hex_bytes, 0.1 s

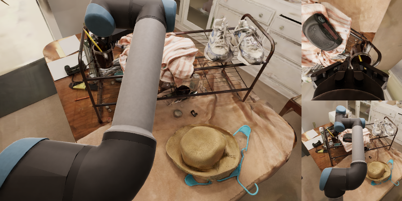R -159 444 648, -21 94 26, -78 0 -62, 9. Camera 872, 0 77 64, 100 0 0

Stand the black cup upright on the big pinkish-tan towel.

8E18877AA800800800FFB
